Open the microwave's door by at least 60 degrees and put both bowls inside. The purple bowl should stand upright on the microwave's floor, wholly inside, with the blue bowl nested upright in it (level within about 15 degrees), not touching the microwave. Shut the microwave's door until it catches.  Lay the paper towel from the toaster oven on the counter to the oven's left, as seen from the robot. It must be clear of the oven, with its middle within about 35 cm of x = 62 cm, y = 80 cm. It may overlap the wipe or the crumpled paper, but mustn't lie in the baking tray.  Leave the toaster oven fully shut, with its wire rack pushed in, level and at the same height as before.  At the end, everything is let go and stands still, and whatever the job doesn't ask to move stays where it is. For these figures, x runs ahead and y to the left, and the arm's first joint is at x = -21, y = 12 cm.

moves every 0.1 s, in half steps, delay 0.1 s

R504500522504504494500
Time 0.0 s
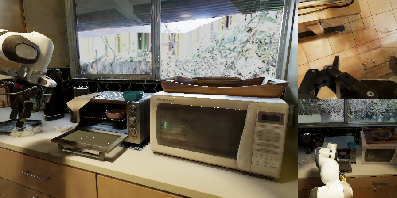C510 R370550409467593483426486566088e356465308

R507502543508510485500
R513502583513518472493
R516502612516526459493
R515496630516530450490
R516492641515534448495
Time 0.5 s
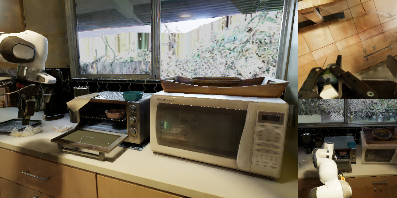C510 R371551420479598493430490571080e356465310

R513488638513534449492
R514488635513536454500
R511486630515536457494
R509484626519534460500
R505482622522534463494
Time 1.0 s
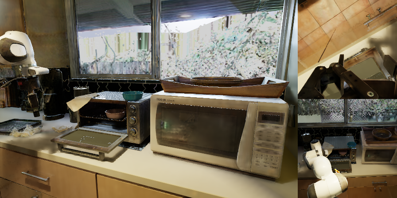C510 R372550444514599504447504585069e357465322

R499480618528534467500
R495478615533532471500
R492476614538530473500
R492474613542528476500
R490474613544524477500
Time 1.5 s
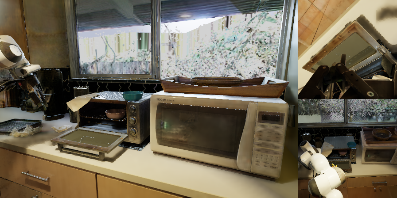C510 R370547463537591519464495593067e359466333

R488474614549520481493
R484476616551518482493
R482476615553512486493
R479476614556508487500
R478476608553504490500
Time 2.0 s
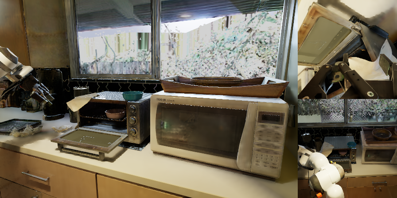C510 R368542483552574542470469590059e362468341

R480478603549500492500
R481480586539498494500
R485482571533496495500
R490486549521498499500
R495488531513498500500
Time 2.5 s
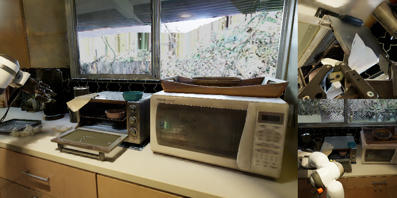C510 R365540496555559559467450580058e364471348

R499490521507498501500
R501488515
R500490513
R502490513
R501494511
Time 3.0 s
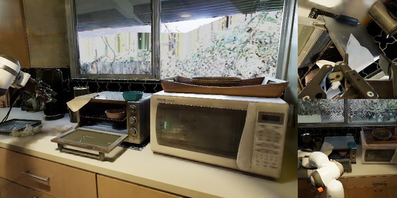C510 R365539497555558561467448579058e364471349

R499496507
R500500504
hold
hold
hold
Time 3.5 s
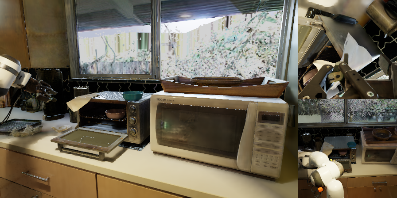C510 R365539498554558561467448579058e365472350

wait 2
R515526508
R529552519
R543576530
R552592539
R547584544
R542568546
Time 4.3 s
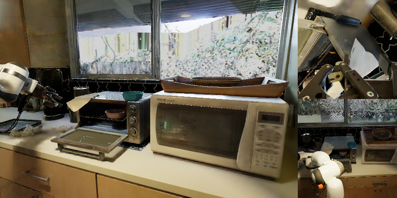C510 R373551503555557561466448579058e367475356

R534548544
R529534542
R516518530
R507506519
R500500509501500502460
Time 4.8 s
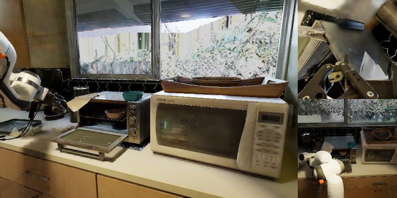C510 R378559508555558561467448579058e371479363

R500496504503500501460
R498496501500500500460
R499498498500500500460
R501500497500500500464
R501500497500500500474
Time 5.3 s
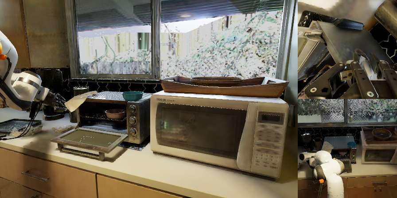C510 R378558510554557561467448578025e371480363

R501500497500500500476
R501500497500500500476
R501500497500500500476
R491474500
R482446504499498503490
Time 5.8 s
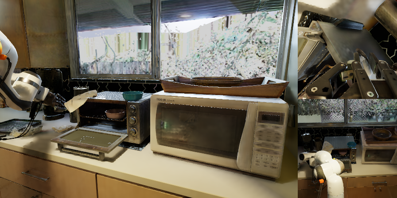C510 R378558510554557561467447578023e371480363

R457422507499490507490
R435408507497484512490
R403420506493474519490
R385438504489466523490
R369486505485462525490
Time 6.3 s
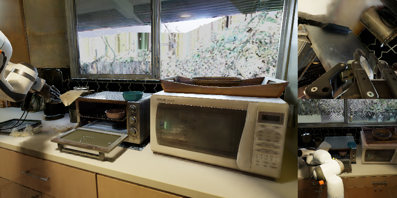C510 R364544513541562567464444574023e370478361

R364526507483460526490
R368574512483462524490
R374608514482464522490
R384634517483468519490
R392644520482472518490
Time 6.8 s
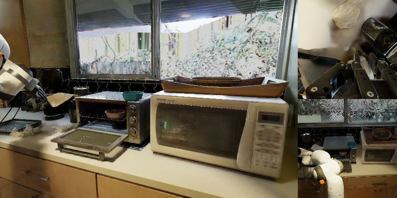C510 R339555514516572568456444570023e370481365

R402644522485476514490
R410638525487478510490
R429630527490482507490
R442624528494484505490
R457612527496488502490
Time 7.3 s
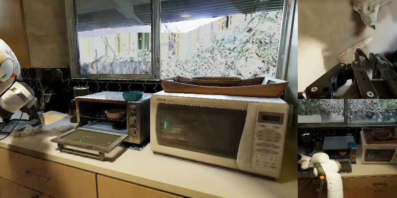C510 R324579514503578562452446569023e370491376

R467604524498492501490
R479584521
R484570518
R491540518
R494516516
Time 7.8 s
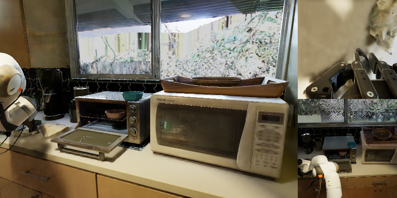C510 R319599516499580560449448568023e369501384

R498502514503500501527
R499496512503500501527
R500496509503500501529
R501498506502502499521
R500500504502502499511
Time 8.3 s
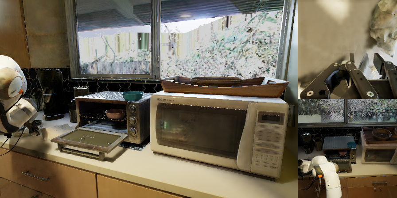C510 R319599517499579561449447568050e368503385

hold
hold
hold
hold
hold
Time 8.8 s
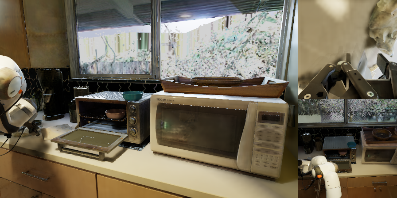C510 R318599518499579562449447568052e367503385

hold
hold
hold
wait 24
R501492471
R501484442
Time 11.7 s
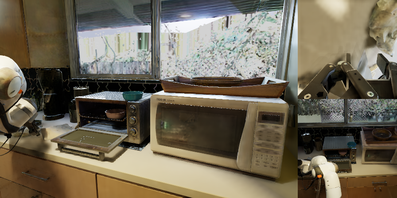C510 R319599518500579562449447568052e367502385

R501458418
R505428403
R530410406
R551406412499502498500
R596418414500506496500
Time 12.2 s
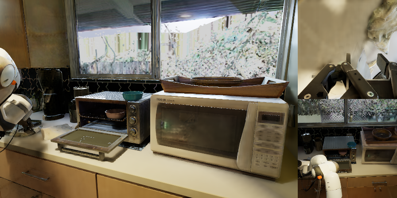C510 R319589508500578563450446567052e368492377

R630430414499506494500
R657442412500506491500
R672448414500506491500
R679454415501508488500
R678456417501508488500
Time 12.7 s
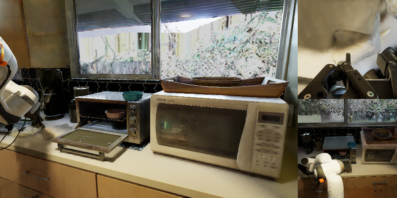C510 R343579499507577564451447569052e372480363

R674458419501508488495
R671460423501508488495
R672462425501508488494
R670464425501508488500
R669466426499508489500
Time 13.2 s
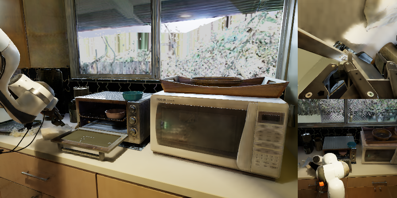C510 R378573489518575564452449572045e374473351

R667466427499508489500
R666468425499506489500
R663468424501506488500
R664472422501508488500
R663474420500508487500
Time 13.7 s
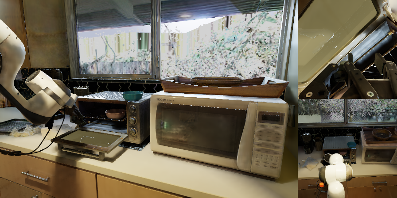C510 R415568476529573562455453576044e377470343

R661474419498508487495
R658476418498508486495
R656478414498510487495
R656478413498510487500
R655480411496508487500
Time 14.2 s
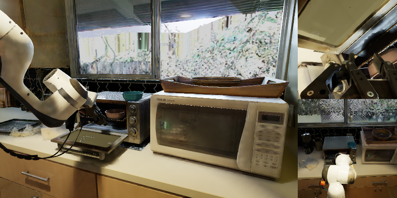C510 R448565461541571558459458581039e380469338

R654480409496508487500
R654482409496510487500
R654486409496510487500
R655488411496510487495
R656492413494510487495
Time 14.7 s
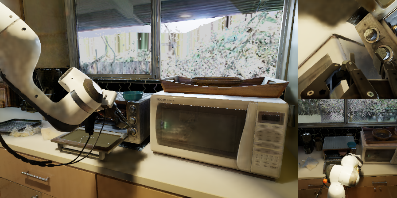C510 R478562442552569550464465586037e385470335

R658496414493508486495
R661498414493508486500
R664498417491508486500
R666498421490506485500
R670498424490506483500
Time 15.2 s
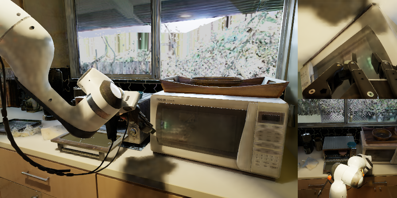C510 R504562424561568541470472591033e392472335

R670498425489504481500
R676498427486504480500
R679500430483502479500
R678500437483502477500
R677500440481500478500
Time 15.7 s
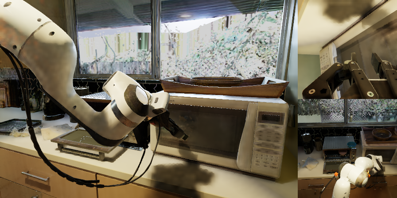C510 R537562405571564529474485595033e405480337

R657500454482500480500
R640500464482498482500
R607500478484498485500
R584498486488498488500
R556496496491498491500
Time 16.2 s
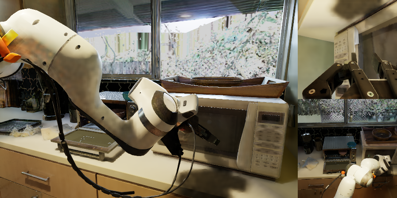C510 R558562397577559523474497596033e416488338

R537494498495498494500
R524494500
R517494499
R514494498
R513496496
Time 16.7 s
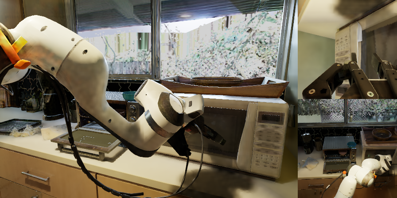C510 R561562397578558522473499596033e419491339

R512498497
R507500497
R504500498
hold
hold
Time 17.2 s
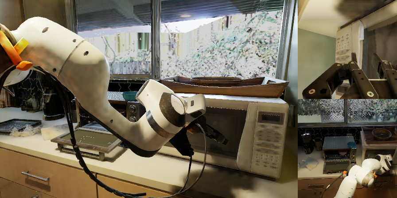C510 R563562397579557522473500596033e420492339

hold
hold
R525508515
R551516529
R573524543
R590532550
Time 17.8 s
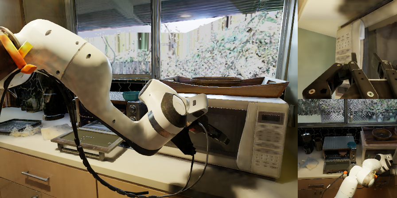C510 R567563399579558521474501596033e423496339

R590528539
R586520528
R578508510
R570498498
R563494488
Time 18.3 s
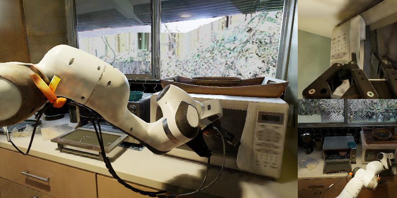C510 R580568403578559521473501596033e432509339

R558492486
R553494486
R549494486
R525496479502504499500
R505494464501508502500
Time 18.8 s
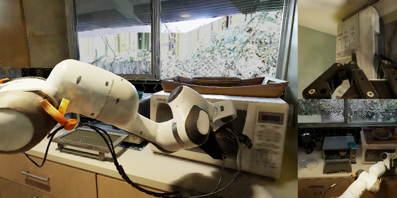C510 R587567401578558522473500596033e436516337

R488494448499514503500
R475494430500520504500
R461494412498526505500
R448492396497528508500
R434492381495530509500
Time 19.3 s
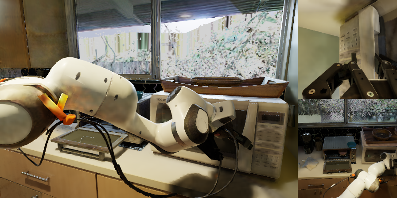C510 R585568397579559517480499598033e434513338

R425492372496532511500
R412492367498536510500
R500500500500500500500
R500500500
R504500503
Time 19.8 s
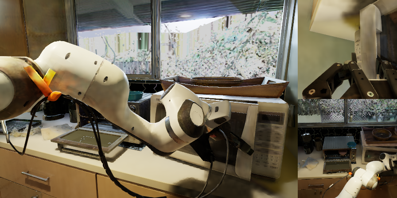C510 R581568389579561509488501599033e430506339

hold
hold
hold
hold
hold
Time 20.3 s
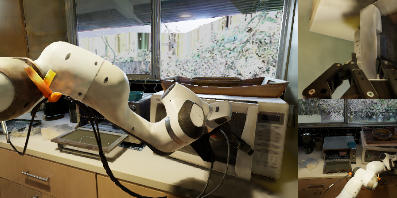C510 R582568389579561510487501599033e430506339

hold
hold
hold
hold
hold
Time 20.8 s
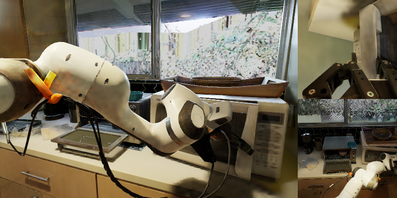C510 R582568390579561511486500599033e430506338

hold
R490496485501504502500
R482496471501508502500
R468494456502512504500
R456492441502516504500
R440492425501522506500
R430490414499526507500
R417490404498530510500
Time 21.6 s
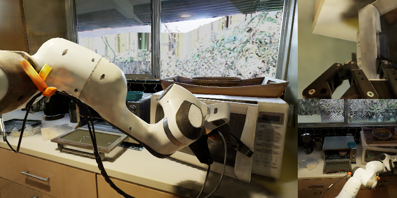C510 R578568385579561508492499600033e427501339

R406490396498534510500
R393490387499538512500
R381490380499542512500
R363490375500548513500
R349490370500550513500
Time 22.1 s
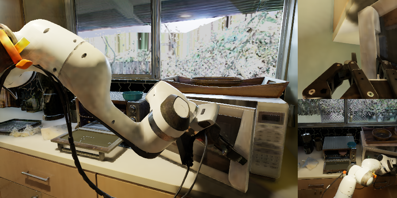C510 R567568374577564496506498600033e418491340

R335490373500552513500
R323490376502554513500
R314490385503554512500
R309490392505554511500
R303490403504552509500
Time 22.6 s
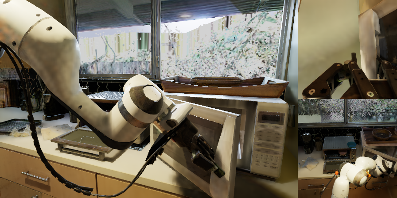C510 R541568357567570474537500593033e400477337

R301490413505552506500
R301490426505550506500
R300488438504550505500
R300488451504550505500
R300488462505550502500
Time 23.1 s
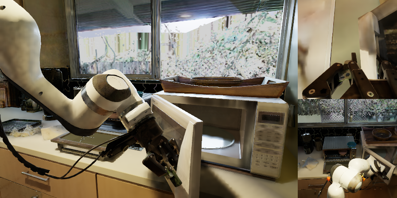C510 R511568349553574458561500579033e384468327

R304488474505550502500
R308488483505550502500
R318488496504548500500
R329488504504544500500
R345488510504542498500
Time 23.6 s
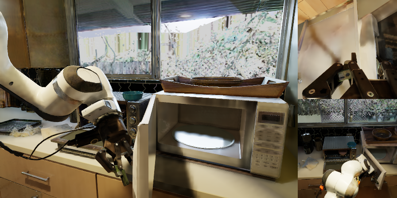C510 R481567351538576448580501559033e372465319

R358494513502540499500
R372498515501536497500
R385500515499534498500
R399500515499532498500
R410498516499530498500
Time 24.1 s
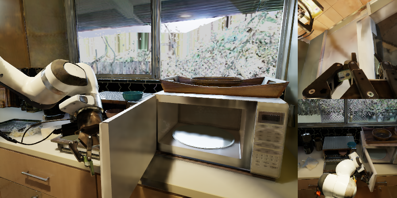C510 R462567358528578444589501545033e368465317

R426494513498528496500
R436494510498526496500
R456494501496520497500
R472496491496514495500
R482496484494512496500
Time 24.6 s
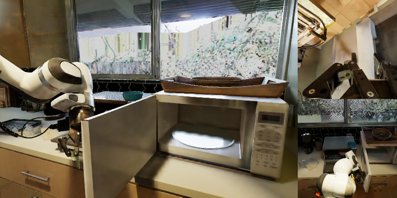C510 R452567364522579442593500535033e367465318

R485496483494510496500
R485496483494510496500
R485496483495510498500
R485498483495508498500
R489498485497506499500
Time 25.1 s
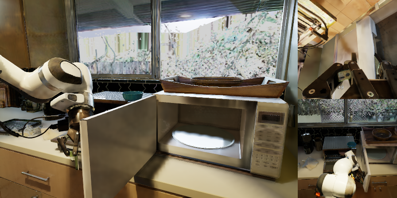C510 R451566363521577440595500532033e367465319

R493500490
R496502495
R497502495
R497502495
R502496519
R507490543
R503476576
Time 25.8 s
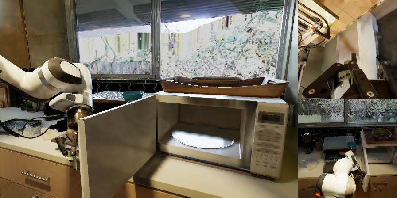C510 R450566363520577440595500531033e368465320

R501462604
R491448615501486497500
R484440614505472496500
R480436598509452496500
R481432582514434498500
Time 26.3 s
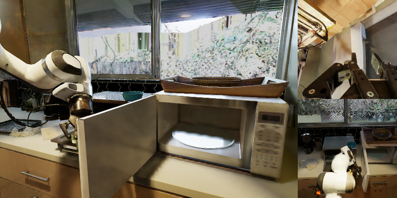C510 R446558380526578443592498539033e367465321

R488428563517422499500
R493430550521416497500
R492434539521412499500
R490440534520410499500
R489442532519410502500
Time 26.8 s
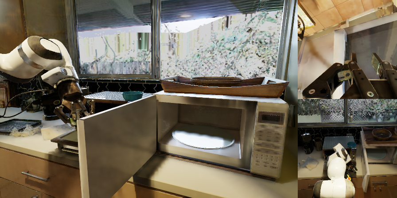C510 R443546391545584469566493575033e361465308

R490446531519410502500
R490448536518410505500
R490448536515410504500
R488452541511410504500
R484454545509410505500
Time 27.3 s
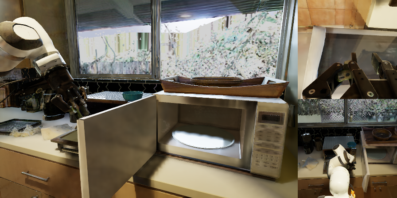C510 R441538396548588498526488596033e358469290

R481460553506410504500
R481462558506410504500
R484466563506410499500
R484468565505410497500
R485470571506412493500
